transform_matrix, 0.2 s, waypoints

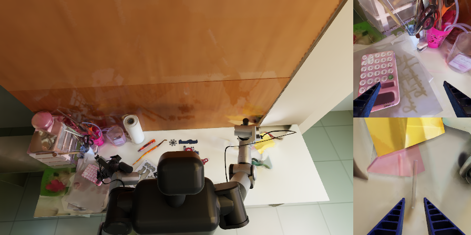R 413 -499 44, 5 -31 -95, -99 -11 -1, 32. L 282 424 206, 51 65 -56, 79 -61 0, 103. Camera -114 -16 1353, 52 -1 -85, -4 -100 -2
right matrix: 0.101 -0.994 0.048 0.413 -0.943 -0.111 -0.312 -0.499 0.316 -0.013 -0.949 0.044; gripper: 0.032
left matrix: 0.341 0.790 0.510 0.282 0.444 -0.613 0.653 0.424 0.828 0.004 -0.560 0.206; gripper: 0.103

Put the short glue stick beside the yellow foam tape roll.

right matrix: 0.045 -0.999 0.018 0.418 -0.951 -0.048 -0.306 -0.505 0.307 -0.003 -0.952 0.043; gripper: 0.030
left matrix: 0.341 0.789 0.511 0.282 0.444 -0.614 0.652 0.424 0.828 0.004 -0.560 0.206
